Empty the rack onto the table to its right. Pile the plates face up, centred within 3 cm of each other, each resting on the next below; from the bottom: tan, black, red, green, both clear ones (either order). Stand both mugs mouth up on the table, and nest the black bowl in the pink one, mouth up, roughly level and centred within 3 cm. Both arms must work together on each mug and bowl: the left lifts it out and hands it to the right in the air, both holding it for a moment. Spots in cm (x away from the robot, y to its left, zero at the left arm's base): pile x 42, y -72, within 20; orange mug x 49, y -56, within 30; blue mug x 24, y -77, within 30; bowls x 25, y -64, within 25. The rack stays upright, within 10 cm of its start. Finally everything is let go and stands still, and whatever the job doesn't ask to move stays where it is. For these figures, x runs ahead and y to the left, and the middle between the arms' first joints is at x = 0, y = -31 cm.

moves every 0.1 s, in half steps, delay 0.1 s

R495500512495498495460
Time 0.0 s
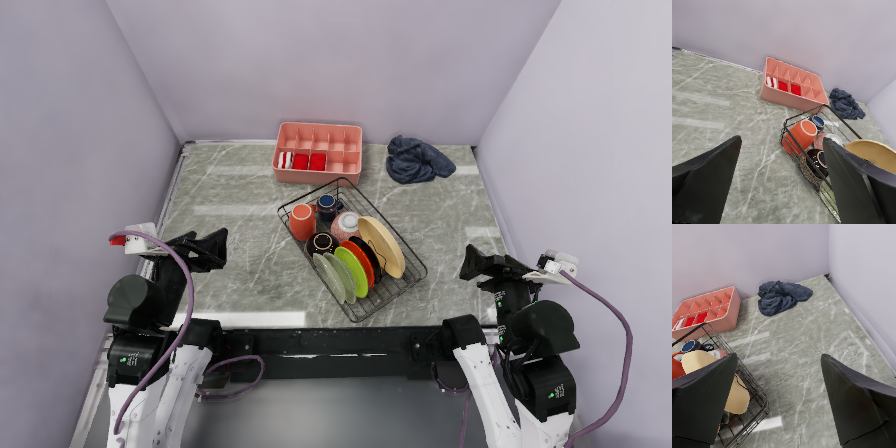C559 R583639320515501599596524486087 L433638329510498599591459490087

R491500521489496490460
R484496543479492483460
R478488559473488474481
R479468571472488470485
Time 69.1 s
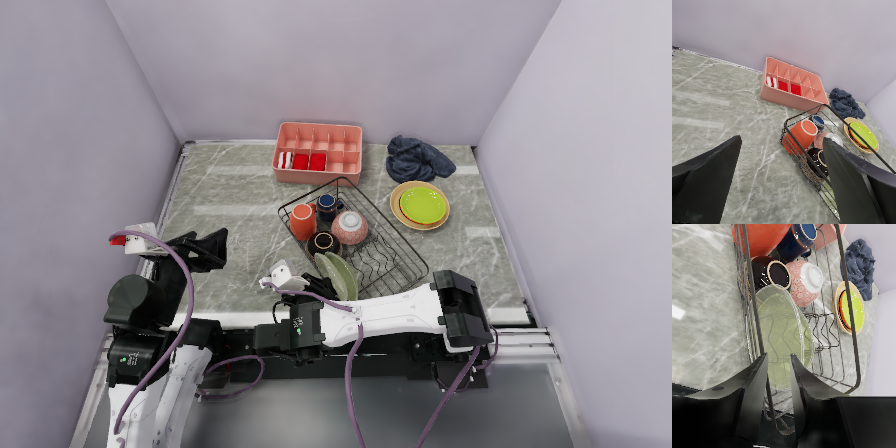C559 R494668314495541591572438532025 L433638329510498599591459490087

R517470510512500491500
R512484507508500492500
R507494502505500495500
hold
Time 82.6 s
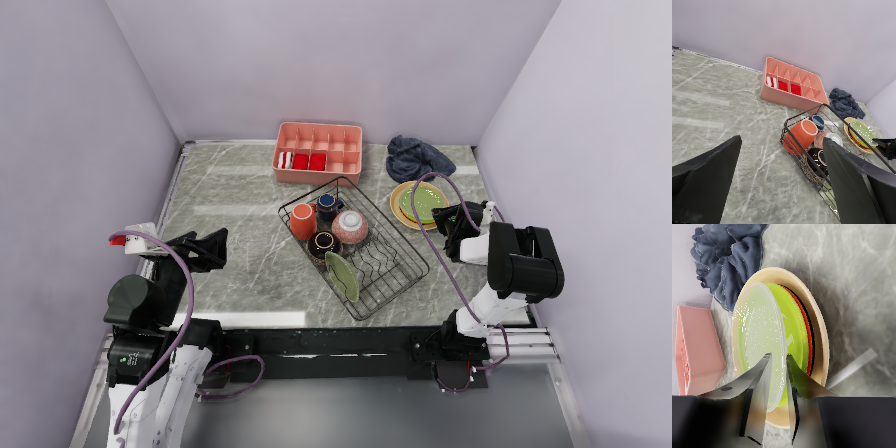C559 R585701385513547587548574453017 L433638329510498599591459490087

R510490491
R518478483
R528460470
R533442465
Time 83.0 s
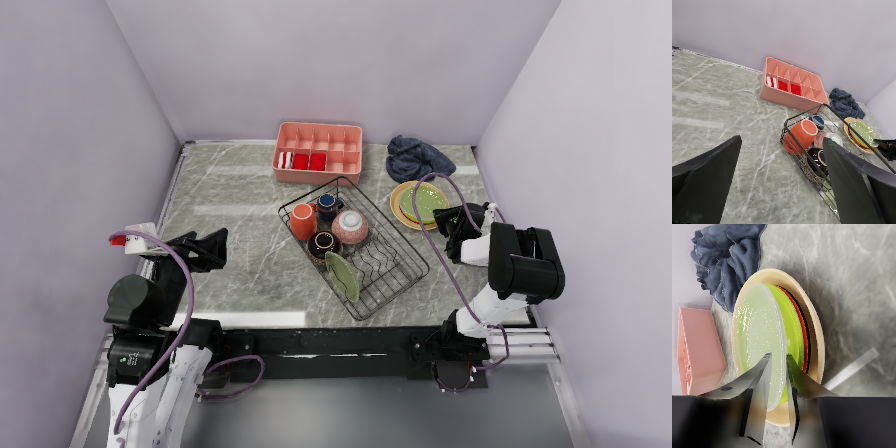C559 R587700384514547587546575453017 L433638329510498599591459490087

R514426449496492491510
R494428434489486482510
R458452424481478472508
R439480420475474465500
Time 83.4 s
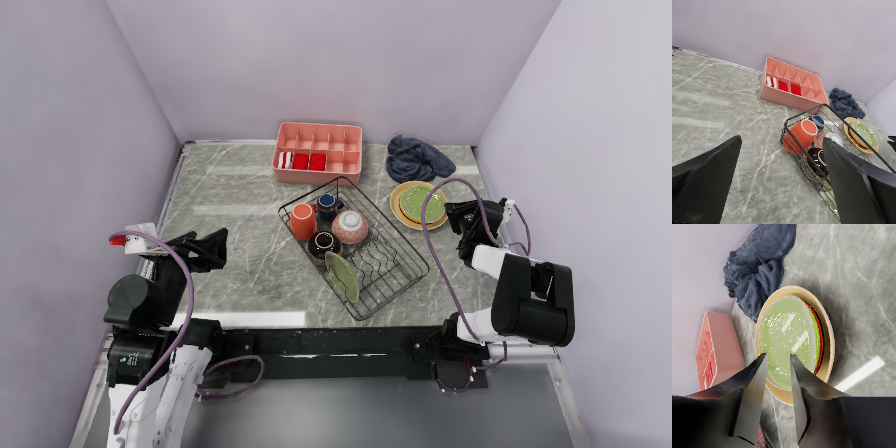C559 R590682378515539591551576459026 L433638329510498599591459490087

R437516429469476467500
R438530427464478464500
R446528425466482461500
R452520432472486462500
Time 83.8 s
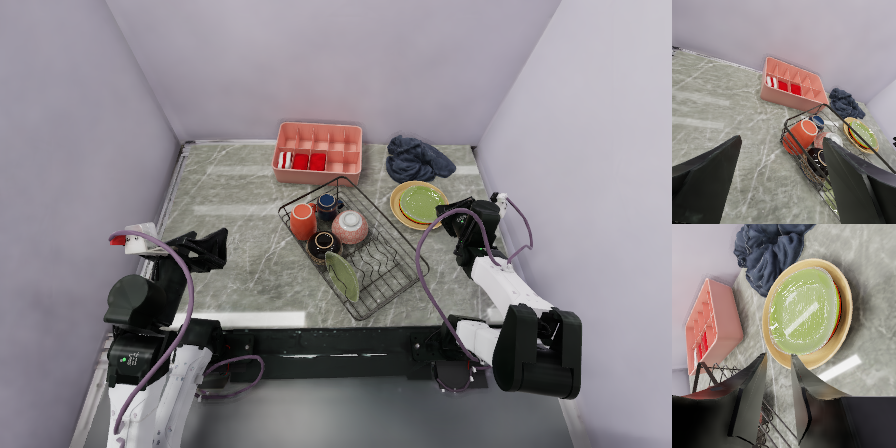C559 R577679370507544589566565463026 L433638329510498599591459490087

R453506434475486459500
R457502434477486456500
R464498439477488458500
R463480443483488455500
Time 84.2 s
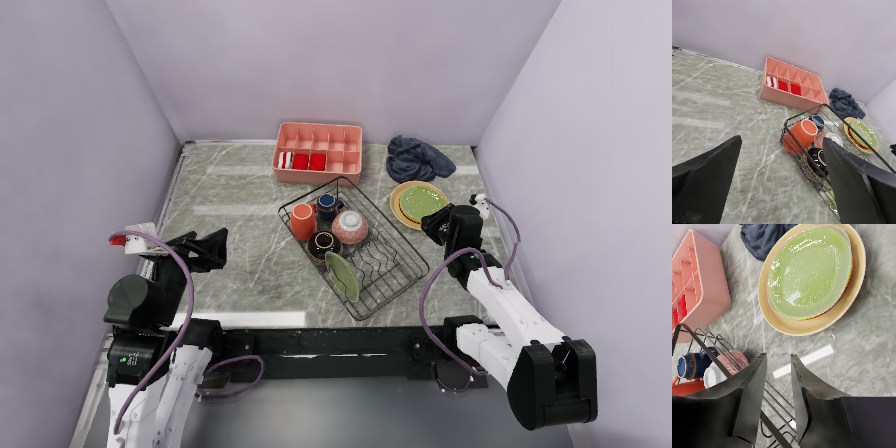C559 R566679361503550587579552467026 L433638329510498599591459490087

R464470447486490454500
R467472449487490456500
R469472448486490454500
R472470447486492452500
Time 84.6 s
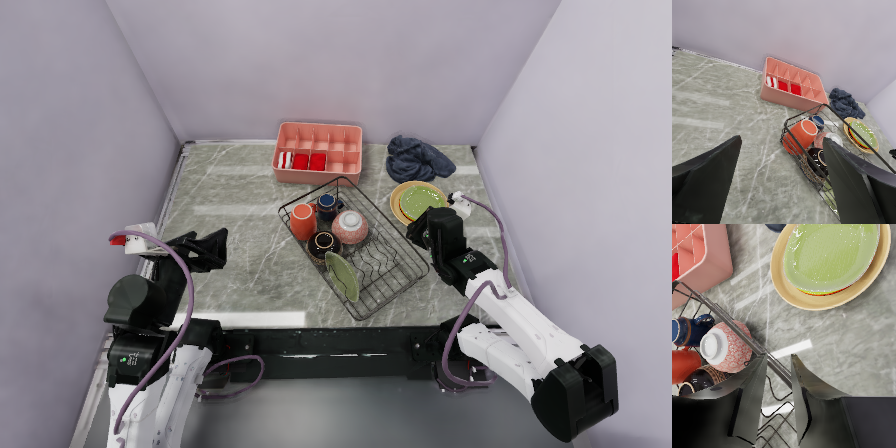C559 R555675355502552585589538475026 L433638329510498599591459490087

R473470451488492453500
R471472451488492451500
R475474449488494451500
R478474452488496453500
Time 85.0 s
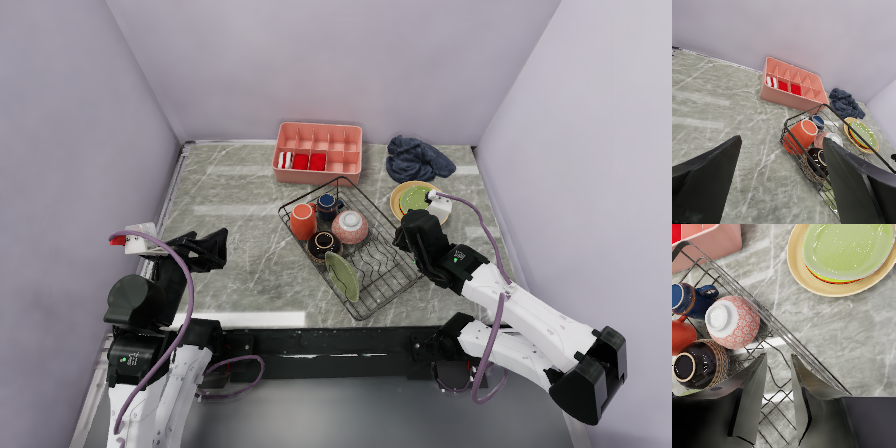C559 R544671348501555583597521485026 L433638329510498599591459490087

R475474451491494455500
R477476448492494452500
R482480451495494454500
R479480450495494454500
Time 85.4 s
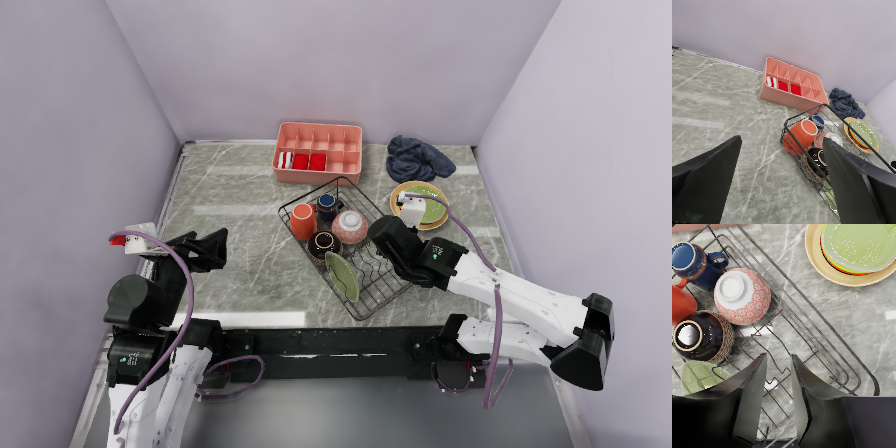C559 R533668340502559581600504495026 L433638329510498599591459490087

R481478449496492451500
R487478456497492455500
R484480452499490453500
R486480452498490451500
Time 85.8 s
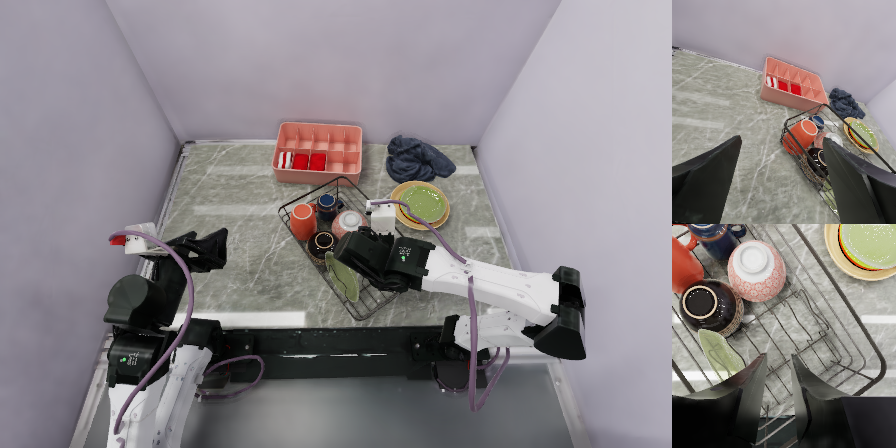C559 R524667333504562579599490503026 L433638329510498599591459490087

R485480456499490455500
R483480455501486452500
R484480452500484451500
R487478458501486454500
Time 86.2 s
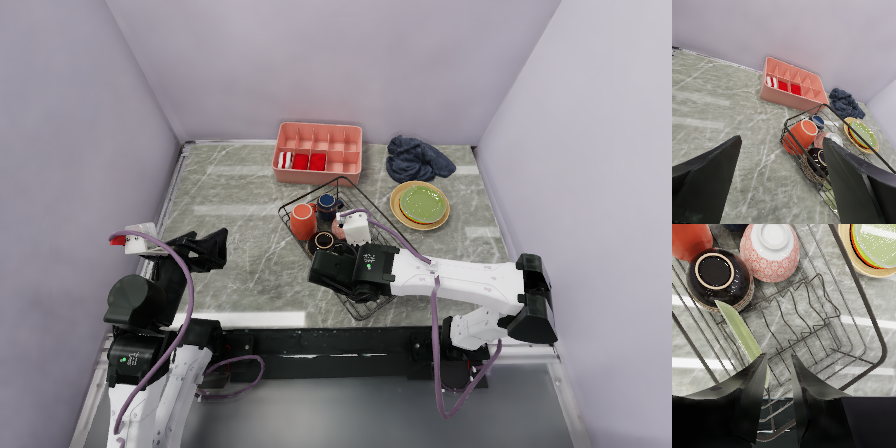C559 R515667325507564576596475513026 L433638329510498599591459490087

R488480462501486456500
R501480469504488458500
R501478471502488460500
R502478475503488464500
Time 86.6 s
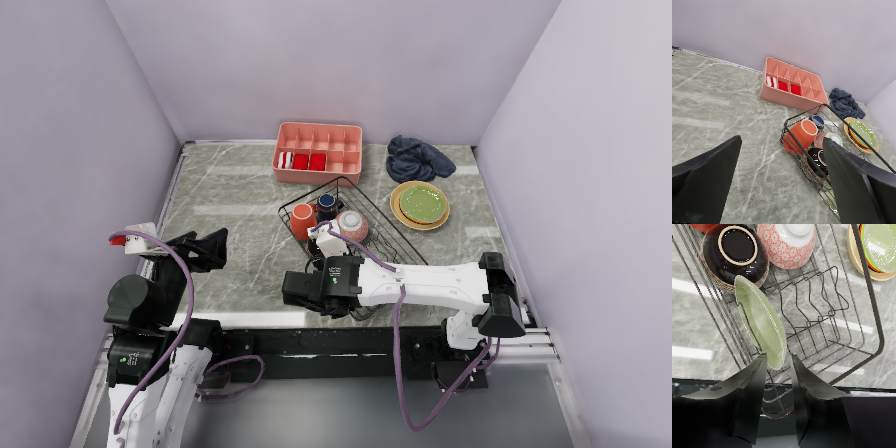C559 R507668319509565575591463521026 L433638329510498599591459490087

R510478481504490468500
R521484493505492472500
R527488501504494476500
R529494509505496478500
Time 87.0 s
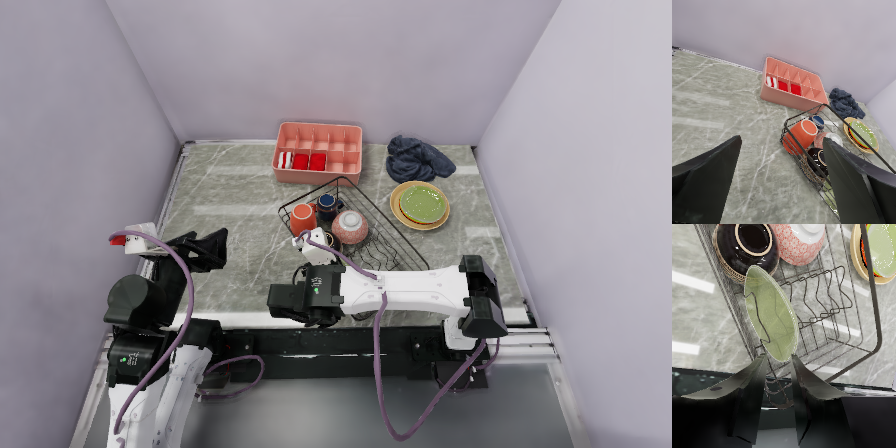C559 R504668316509565575588459524026 L433638329510498599591459490087

R530498511505496478500
R532504513504496476500
R532506513504494476500
R532502511504494476500
R532496511505496478500
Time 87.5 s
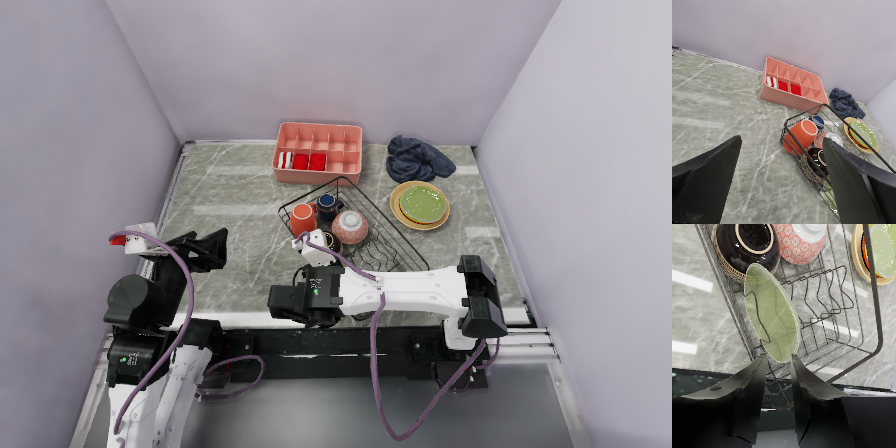C559 R505670316510565575587457526026 L433638329510498599591459490087

R530490511505496478500
R532490511505498478500
R532490511505498478500
R531490509505498478500
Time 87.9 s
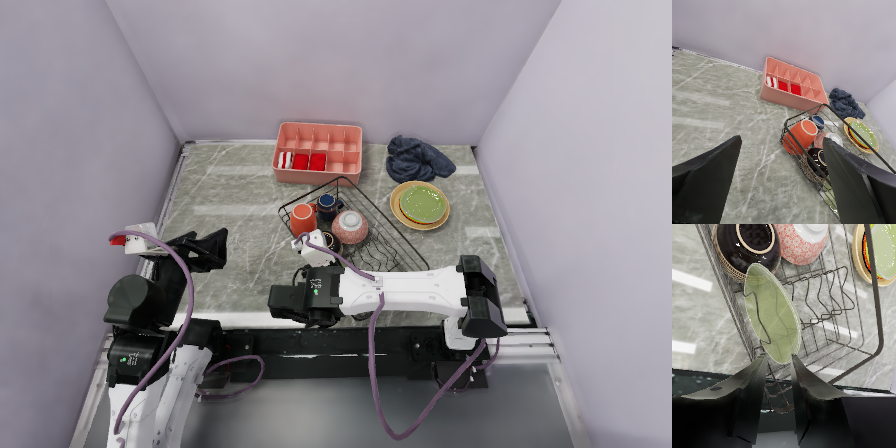C559 R505670317509565575587457526026 L433638329510498599591459490087

R529490509505498480500
R527490508504498483500
R520492505505498486500
R514494505504498493500
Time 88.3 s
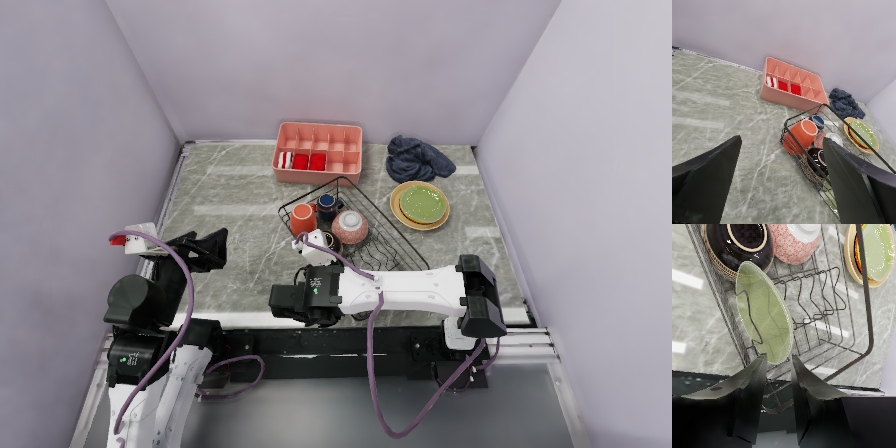C559 R507670317513564576583451526026 L433638329510498599591459490087

R505496503
hold
hold
hold
